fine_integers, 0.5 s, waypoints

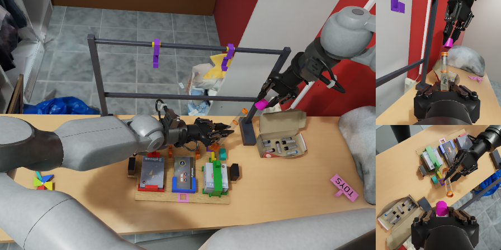R 467 -157 254, 14 19 -97, 58 78 24, 29. L 440 -74 163, 17 -95 -26, -95 -23 21, 21. Camera 15 232 873, 53 -20 -83, -16 -98 14
46705,-15686,25393,9528,28967,3491,2880,44010,-7415,16333,16436,-10933,10521,2073

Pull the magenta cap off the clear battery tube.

43653,-19054,8888,6815,27868,-1060,1818,43998,-7418,16329,16437,-10934,10518,822
